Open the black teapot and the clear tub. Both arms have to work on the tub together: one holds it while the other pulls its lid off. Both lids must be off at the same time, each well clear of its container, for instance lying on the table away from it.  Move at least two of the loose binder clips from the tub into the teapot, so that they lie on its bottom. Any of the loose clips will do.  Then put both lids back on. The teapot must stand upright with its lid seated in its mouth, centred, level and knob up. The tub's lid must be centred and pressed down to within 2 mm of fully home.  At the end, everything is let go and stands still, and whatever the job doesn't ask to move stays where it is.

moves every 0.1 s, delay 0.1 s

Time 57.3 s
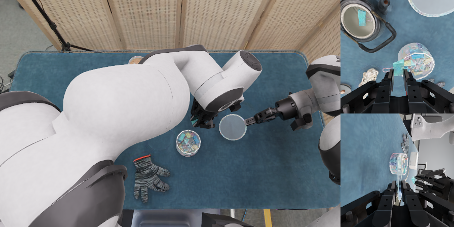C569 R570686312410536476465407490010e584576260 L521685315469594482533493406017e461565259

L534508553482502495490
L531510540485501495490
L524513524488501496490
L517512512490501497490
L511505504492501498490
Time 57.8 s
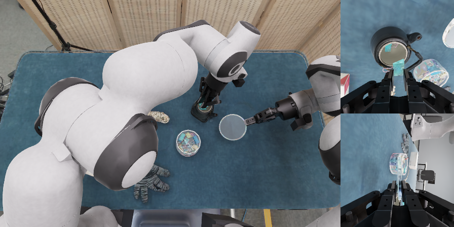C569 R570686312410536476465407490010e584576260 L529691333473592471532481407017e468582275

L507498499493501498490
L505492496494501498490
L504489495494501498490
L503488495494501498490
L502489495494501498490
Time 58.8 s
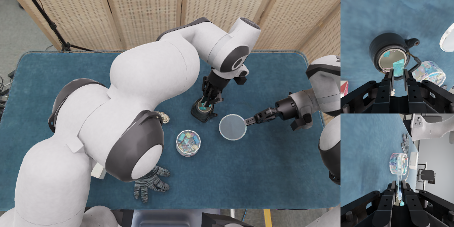C569 R570686312410536476465407490010e584576260 L532691333474590466531474408017e470587278

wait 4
L500502500
L499506500
L499509500
L500512500
L500510500
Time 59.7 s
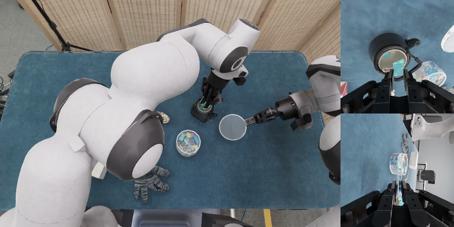C569 R570686312410536476465407490010e584576260 L532692333473590465531474409017e470588278

L501508501
L501505502
L502503503
L502503503
L502503503
L502506503
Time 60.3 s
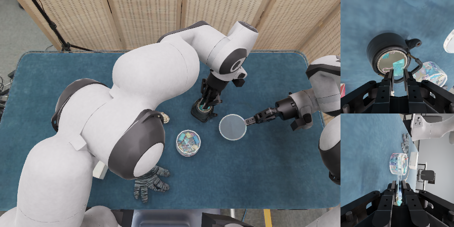C569 R570686312410536476465407490010e584576260 L531694333473589464531473409017e470588279

L501509502
L500512501
L499514500
L499511500
L498508500
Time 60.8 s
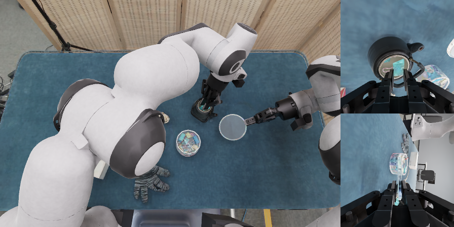C569 R570686312410536476465407490010e584576260 L532697333474590465531473409017e471589279

L498504500
L498502501
L498501501501500500514
L498501501501500500506
L498501500501500500506
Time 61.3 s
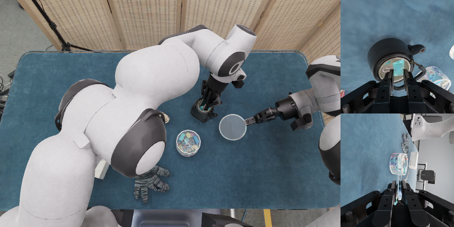C569 R570686312410536476465407490010e584576260 L532698333474590465531473409021e471590279

L498501500
L497501499
L497500499
L497500499
L498499499
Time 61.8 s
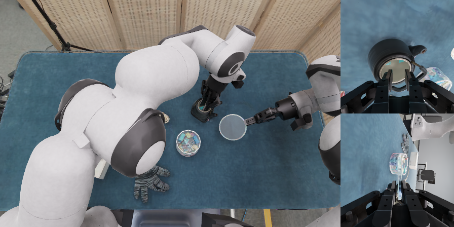C569 R570686312410536476465407490010e584576260 L532698333475590465531473409023e471590279

L498498500
L499497500
L499497500
L499497500
L499498500
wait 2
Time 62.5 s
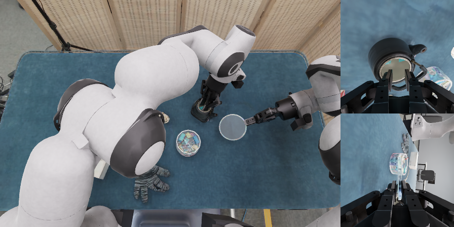C569 R570686312410536476465407490010e584576260 L532698333475590465531474409023e470589279

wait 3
L499493498500500501500
L497486497499500502500
R496500499 L497473497
R491501498499500501491 L496461497
R477503494499501502491 L491462500501504499513
R464505490499501503491 L487468502502507496513
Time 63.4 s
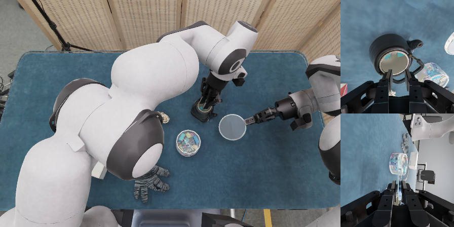C569 R569686312410536476466407490010e583576260 L531692334474591466531475408024e469586278

R448506485498502505491 L472481504503515493510
R437507483498502506491 L460493506505521490500
R431506480499502506491 L447501507506526487500
R430505479499502506491 L439503505506529485500
R435502479500502506491 L435501503505531483500
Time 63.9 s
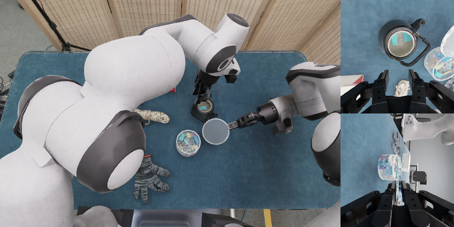C569 R551688307407525473475403495010e581576261 L521687339478595478508479403036e462576273

R441501479501503505491 L434499502505532482500
R456501483502503503491 L435498501504532482500
R469501487503503501491 L438498501503532482500
R483500491503503499491 L441498501501531481500
R492500495504504498491 L444498502499531480500
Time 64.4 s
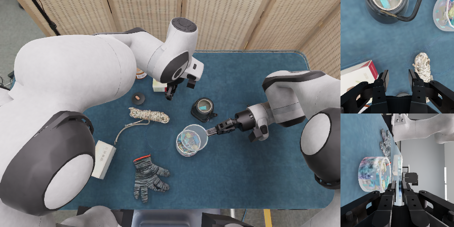C569 R533689302406516471484401498010e576576262 L496689343492599489466487407036e446564265

R496500497504504497491 L446498504497530479500
R497500497504504497491 L447499505496530479500
R497500497503503497491 L453501507496527481500
R497501497503503497491 L460503508496524483500
R498500496503502498491 L469511509496517487500
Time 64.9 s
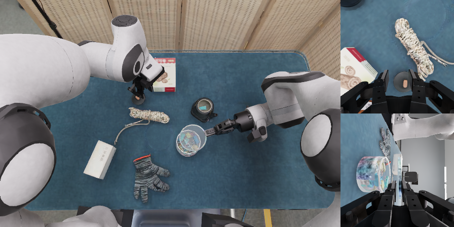C569 R532689302405516473484401497010e576575262 L471690345509598485433495426036e435560262

R498500497 L476519511497511490500
R499500498 L487521510497506492500
L494520510497503494500
L502514512498502495500
L507508513499501495500
